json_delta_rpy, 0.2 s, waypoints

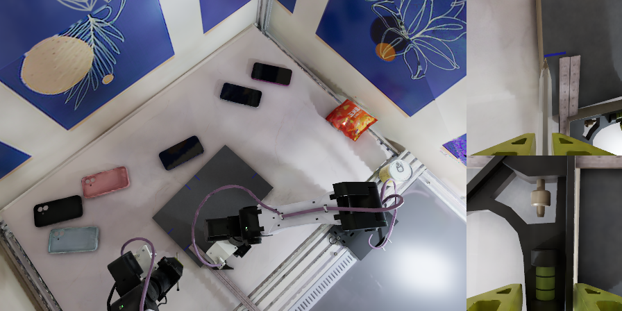R 210 58 36, -4 33 -94, 100 9 -1, 26. L 265 211 106, 7 -38 -92, 6 -92 39, 7. Camera 195 58 999, 22 -20 -96, -66 -75 0

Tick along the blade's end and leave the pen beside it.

{"right": {"position": {"x": -0.4, "y": 13.1, "z": 31.8}, "rotation": {"roll": 3.3, "pitch": -0.3, "yaw": 0.1}, "grip": 0.00}, "left": {"position": {"x": 6.6, "y": -9.2, "z": 4.4}, "rotation": {"roll": -2.5, "pitch": -1.1, "yaw": -1.1}, "grip": 0.00}}
